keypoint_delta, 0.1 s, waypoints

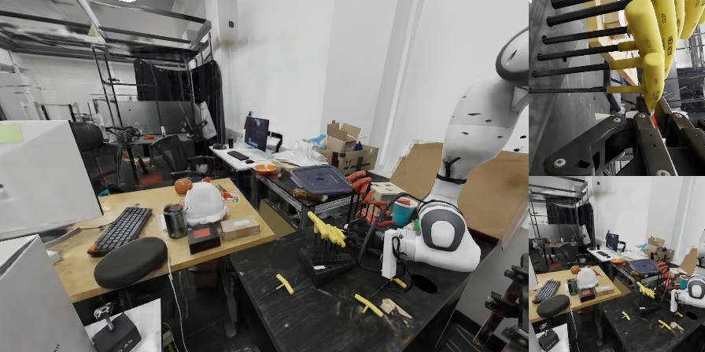R 286 441 596, -79 17 58, -1 -96 27, 13. Camera 569, 0 36 93, 100 -1 0

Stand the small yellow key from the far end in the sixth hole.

R500510486502479510502503500
